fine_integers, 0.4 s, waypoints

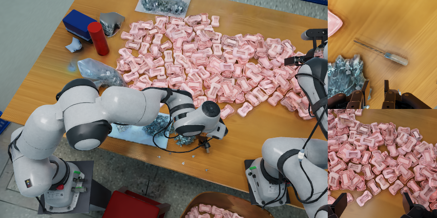R 348 -530 407, 47 1 -88, 1 -100 0, 90. L 149 -166 63, -2 0 -100, -93 -37 2, 28. Camera -227 12 1225, 43 -1 -90, -3 -100 0
34813,-53015,40741,-30437,-183,-7603,8960,14923,-16646,6301,25933,-17493,-185,2803

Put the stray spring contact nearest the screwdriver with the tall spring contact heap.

34813,-53016,40744,-30437,-182,-7604,8960,2826,-19774,4503,23895,-20443,13,2775
